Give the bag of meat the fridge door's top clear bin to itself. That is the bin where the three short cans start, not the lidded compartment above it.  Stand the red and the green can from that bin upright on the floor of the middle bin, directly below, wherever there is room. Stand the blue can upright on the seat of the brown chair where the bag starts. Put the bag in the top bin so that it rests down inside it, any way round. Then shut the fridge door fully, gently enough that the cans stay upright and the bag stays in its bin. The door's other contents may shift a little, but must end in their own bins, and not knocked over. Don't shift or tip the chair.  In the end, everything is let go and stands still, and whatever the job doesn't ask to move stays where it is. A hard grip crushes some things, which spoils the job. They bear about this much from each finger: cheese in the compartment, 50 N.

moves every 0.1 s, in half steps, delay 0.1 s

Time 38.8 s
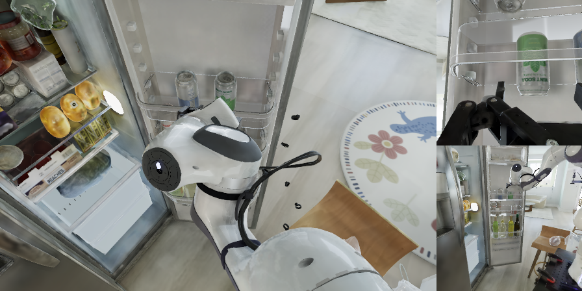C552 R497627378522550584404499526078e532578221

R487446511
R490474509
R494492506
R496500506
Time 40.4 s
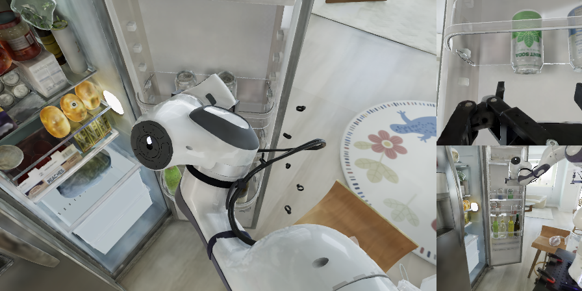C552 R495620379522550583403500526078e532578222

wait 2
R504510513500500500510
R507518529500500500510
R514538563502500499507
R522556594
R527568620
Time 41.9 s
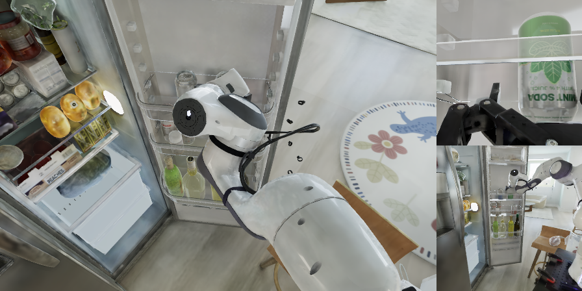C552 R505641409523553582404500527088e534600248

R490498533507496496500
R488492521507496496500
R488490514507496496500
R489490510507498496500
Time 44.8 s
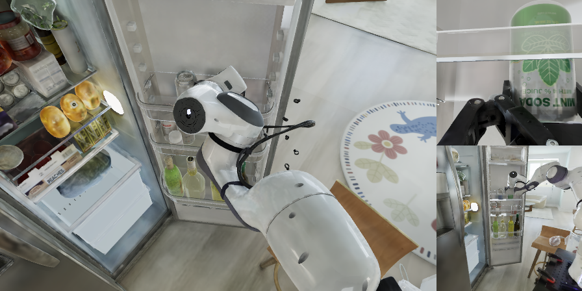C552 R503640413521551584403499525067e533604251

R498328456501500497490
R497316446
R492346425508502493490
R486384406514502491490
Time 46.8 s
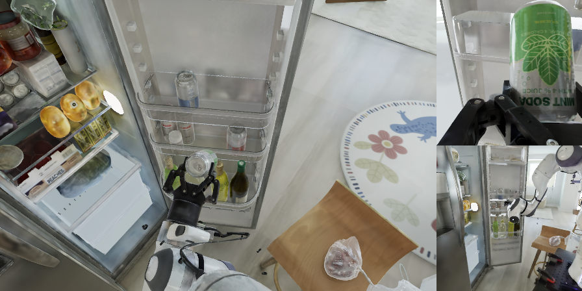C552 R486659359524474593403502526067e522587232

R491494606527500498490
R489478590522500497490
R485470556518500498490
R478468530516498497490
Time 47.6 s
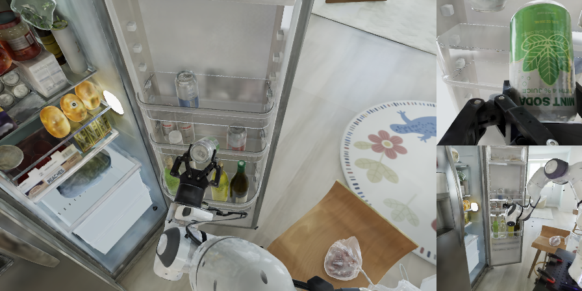C552 R487662373524467591403500526067e520598245

R487472504510498497490
R490482503506500498490
R496492501
hold
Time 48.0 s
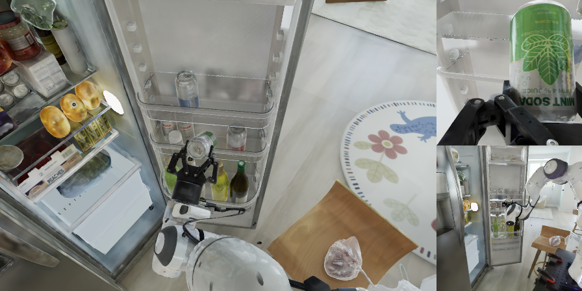C552 R485658374523463590403500525067e519598244

hold
R503504501
hold
hold
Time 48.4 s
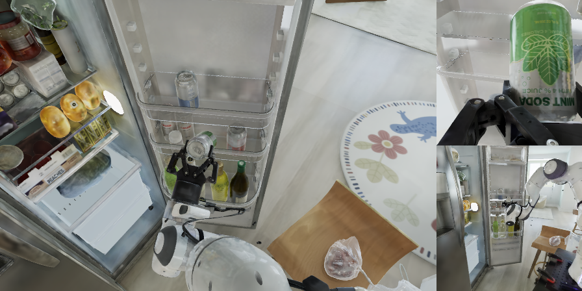C552 R485659374524463590403500526067e519599245

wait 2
R503508516502500499490
R504518532
R507532553504500499490
R507544567506500498490
R507550573
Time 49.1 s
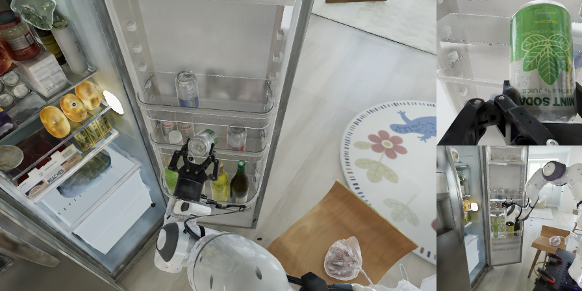C552 R486661379523461589403501526067e519603248

R505552574
R502550571497500503490e477564533
R500548570495498504490e476556525
R497544566493498504490
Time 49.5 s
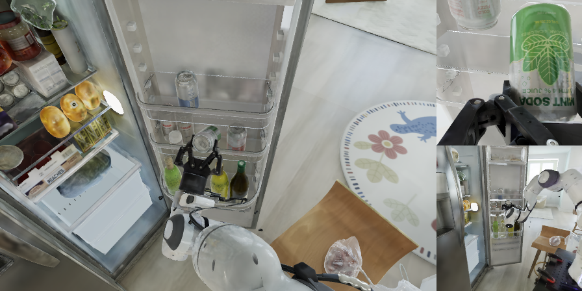C552 R488668388523460588404502526067e517612253

R498542566492498507490
R502542563484498509490
R505542561477500512490
R509534552466500513490
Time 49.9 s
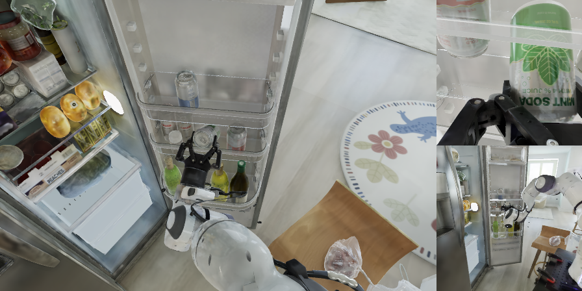C552 R487673395522464590403502525067e516617256

R512526542459502516490e510476492
R513520532453502517490e517462486
R512512523451502516490
R512506517447502517490
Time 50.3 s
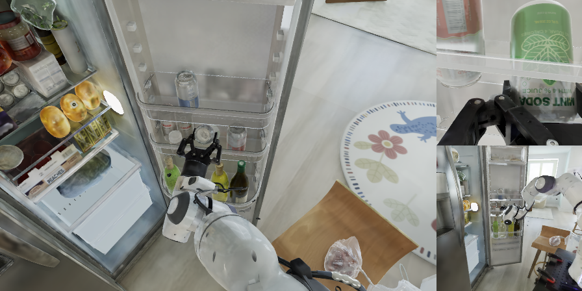C552 R488677402524482595403502525067e517617256

R513508513443502519490
R510510511439502520490
R508514510438500522490
R503516510438498522490
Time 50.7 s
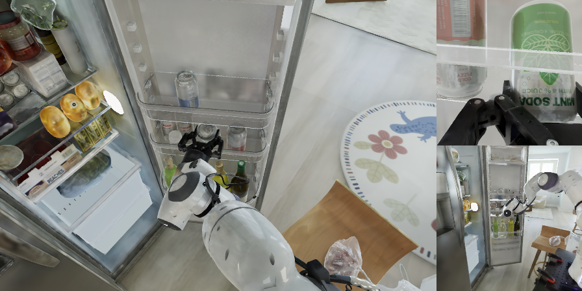C552 R490679405527510596404503527067e521613255

R499518511438498522490
R495522510444498523490
R489526512452496520490
R483530514464496518490
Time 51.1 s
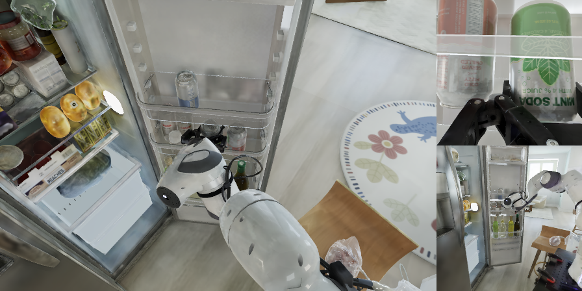C552 R492682406527538588404504528067e525613255

R481536513472496518490
R480528511482496516490
R482516508490496514490
R482504508494496513490
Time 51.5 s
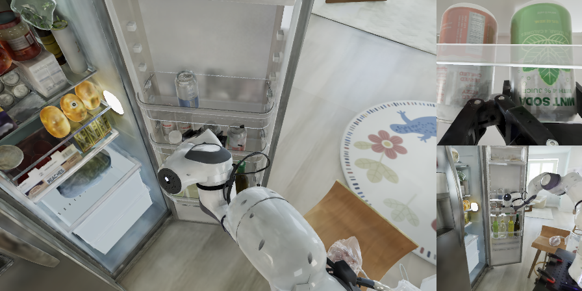C552 R492685407527547584404505527067e527616257

R482504504496496512490
R482504502496496512490
R484504501496496514490
R485504501496496512490
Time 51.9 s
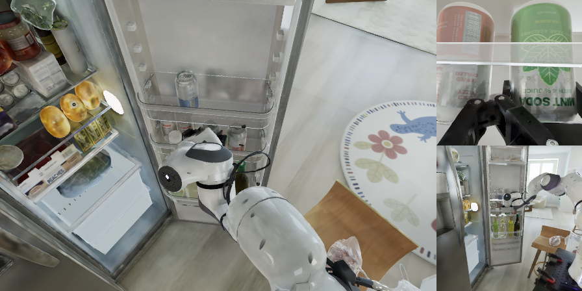C552 R491686407525548584404503526067e527617257

R492504501498498507490
R496502499
R497502499
R497502499
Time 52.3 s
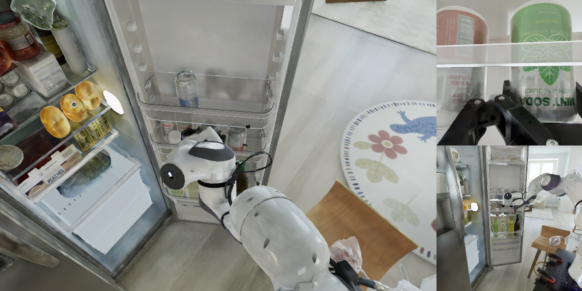C552 R490686408522550584403500525067e528617258

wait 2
R499502498500500500514
R499502498500500500513
R499502498500500500513
R499502498500500500506
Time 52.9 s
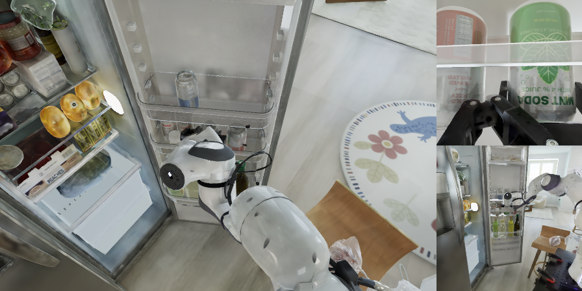C552 R490686408522550584403500525080e528617258

hold
hold
hold
hold
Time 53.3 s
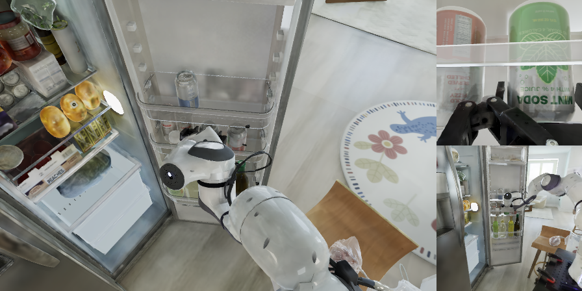C552 R490686408522550584403500525078e528616257

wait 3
R498496480
R492492463
R482480420
R473466378
R472446349
R474432330
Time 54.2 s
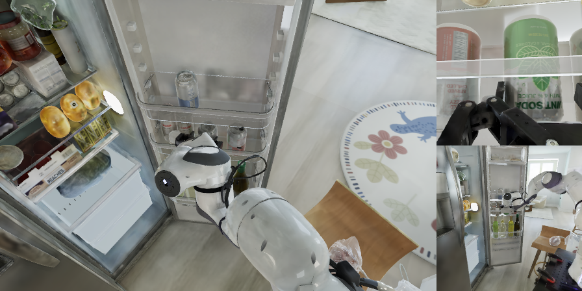C552 R484686399519552584403498524078e528609253

R480408344502502493500
R490392367504500492500
R497364406504498492500
R499346439502498493500
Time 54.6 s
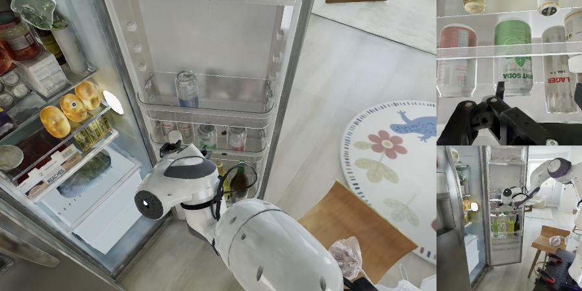C552 R477672383517550585402497521078e527595243

R494328464502496493500
R487322479500492494500
R481326487500488494500
R475330495498486494500
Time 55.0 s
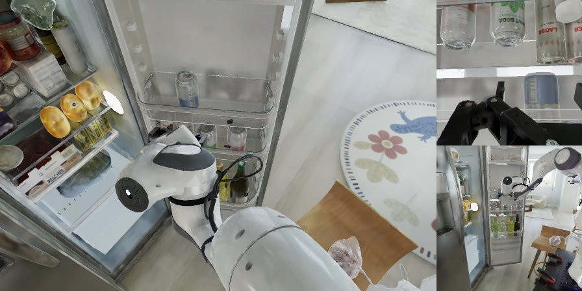C552 R474647381515549586402498518078e528586234

R479352501498488494500e496476468
R480374502499490496500e494484477
R484410503499492496500
R488436502501494496500
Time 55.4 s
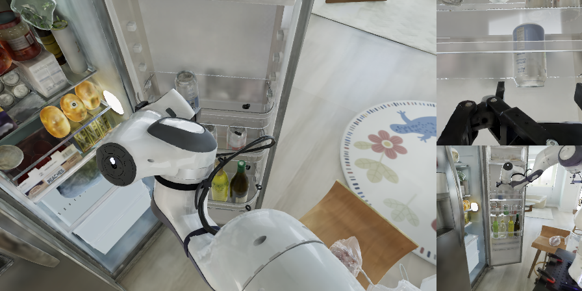C552 R470625381511549587401498514078e528583229

R494466500499496496500
R497484497
R499494496
R499496496
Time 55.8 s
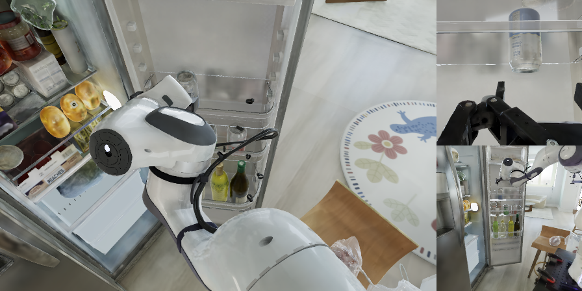C552 R470622382510548587401498512078e527583229

R499496496
R499496496
R499496496
R501496496
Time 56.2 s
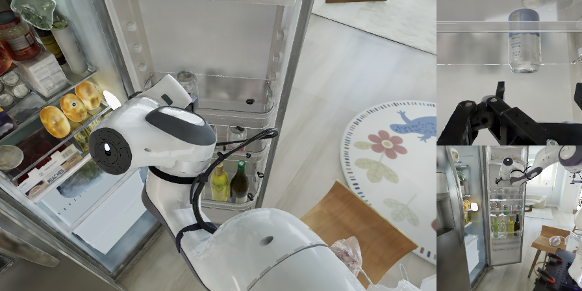C552 R469622382510549587401499512078e527583229

R503498497
R503498497
R504498499
R504498499
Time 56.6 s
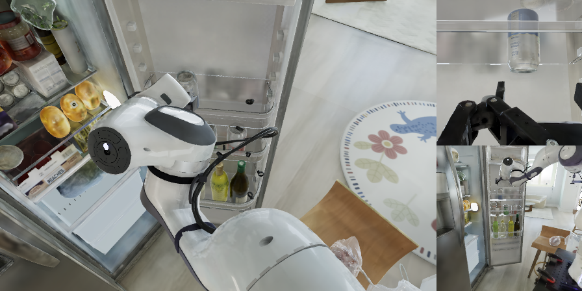C552 R469621382510549587401500511078e527583229

R504500499
R504500499
R503502497
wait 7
R504510513500500500509
R505520528500500500510
R508540563500500500507
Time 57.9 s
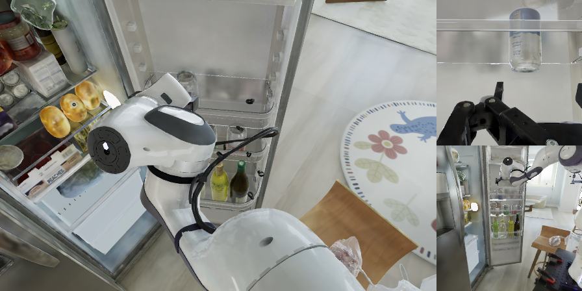C552 R470621382511549587401500512088e527584230

R508560594
R503570625
R501576645
R496568642504494501500
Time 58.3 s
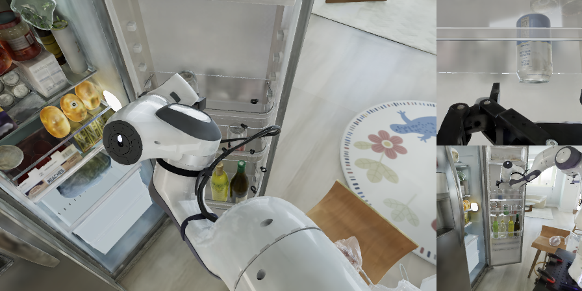C552 R474630391512551585401501514088e527590237

R494558635506494500500
R494546622508496499500
R495538613509496501500
R496528598509496501500
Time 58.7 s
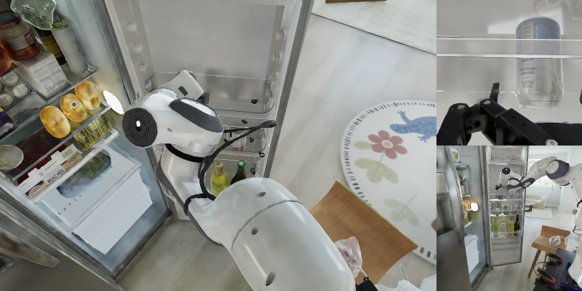C552 R474638405511551585401501513088e524602248

R500524584506498500500
R502516565506498500500
R503508547
R503506535
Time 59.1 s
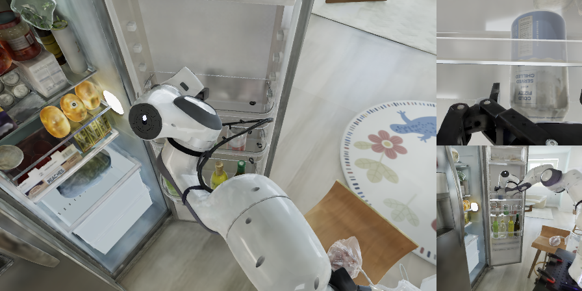C552 R473641412511550586401502511088e522611254

R505502528
R506504523
R507506521
R508506518
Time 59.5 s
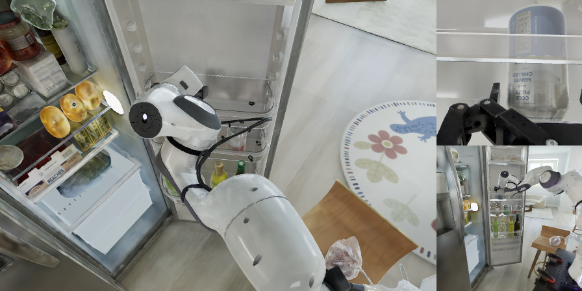C552 R473641414511549586401502511088e521614255

R508500516
R506492511
R502488506
R501490502
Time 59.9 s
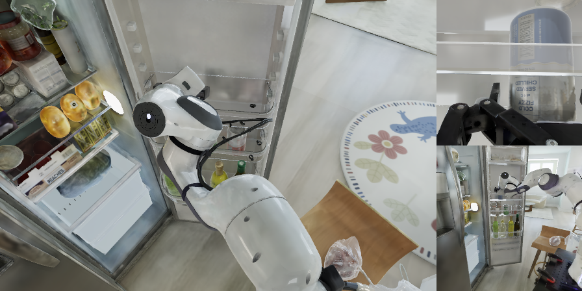C552 R474642416510549587401501512088e521617257

R501494497
hold
R503502497
R503502497
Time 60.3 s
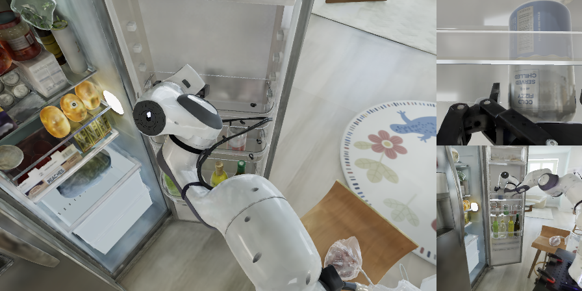C552 R474641416510548587401501512088e521617257

R503502497
R501502497
R501502497
hold
hold
R501502496
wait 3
R501496497
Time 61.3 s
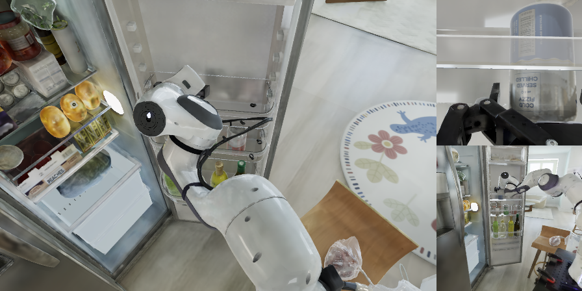C552 R474642416510549587401501511088e521617257

R501496497
R501496497
R501496497
R499496498
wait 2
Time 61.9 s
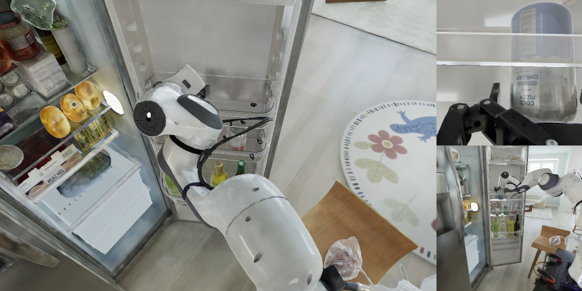C552 R474641416510549587401501511088e521617257

hold
hold
hold
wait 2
R500500500500500500460
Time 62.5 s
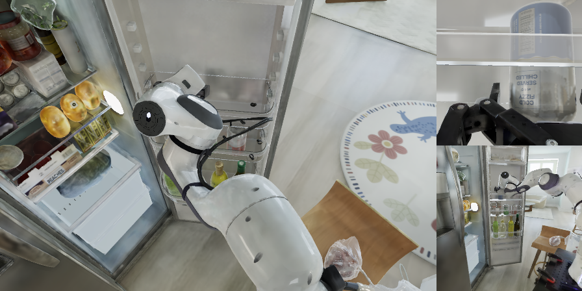C552 R474642416510549587401501512088e521617256

R500500500500500500460
R500500500500500500460
R500500500500500500460
R500500500500500500460
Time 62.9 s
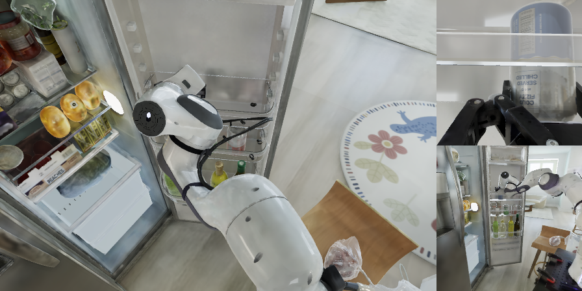C552 R474641416510549587401501512067e521617256

R500500500500500500460
R500500500500500500460
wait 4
R499480496
R499460492
R499412484
R498364475
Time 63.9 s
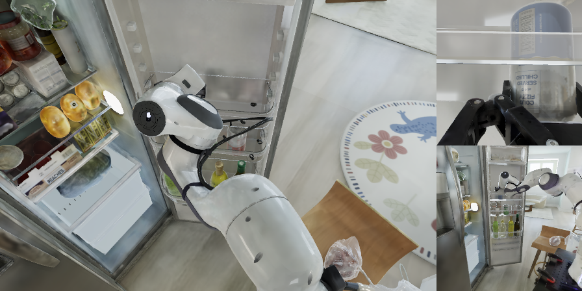C552 R474640415511548587401500512067e521615256

R497336465
R497324459
R500354437
R503390419
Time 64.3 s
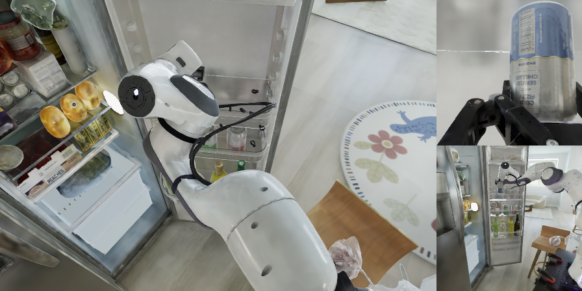C552 R473617410511548587401500513067e522606251

R508438377
R513472342
R524490309
R531500286
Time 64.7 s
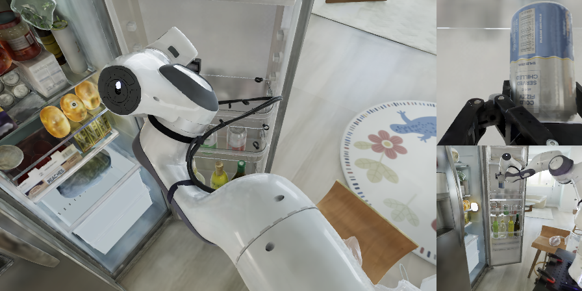C552 R472606395510546588401498512067e526591237

R558536285491496497490
R577582294481492494490
R617622329475490494490
R647628363475486494490
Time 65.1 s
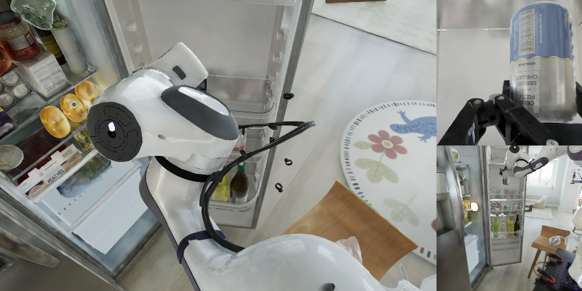C552 R480607370508549587401499510067e531575214

R671594406480484496490
R678554439487482498490
R665528458491480499490
R648518470493478498490
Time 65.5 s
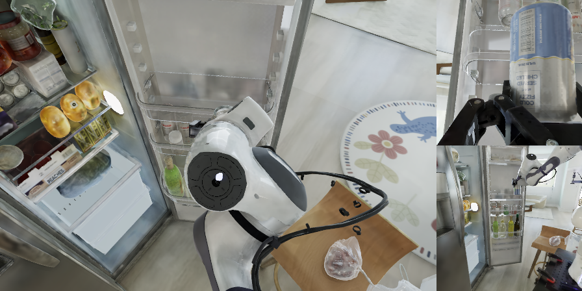C552 R510626358504562578400500505067e533570200

R627514477495478497490
R576498488499480498490
R575498492501480497490
R589504494499478498490
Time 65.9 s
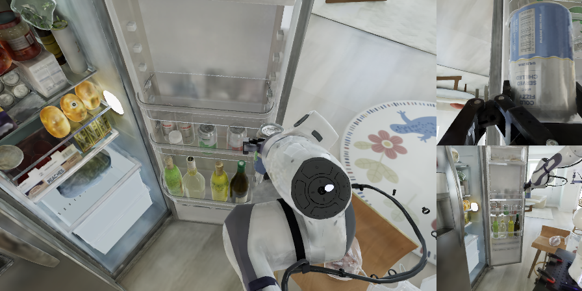C552 R531634354500568574400500500067e536570196

R616514495497476497490
R639528494494474496490
R645538494494470496490
R625548497499466498490
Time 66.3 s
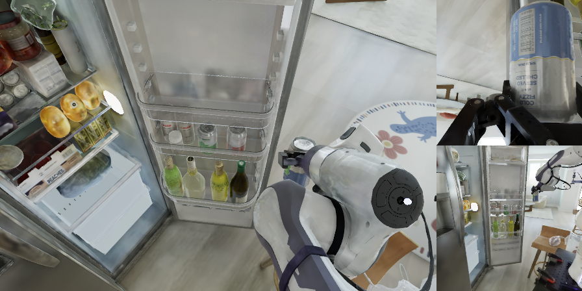C552 R554644348493572569400498492067e540570195

R574526514505470496490
R566536521510468497490
R552550525515462499490
R538536532516466499490
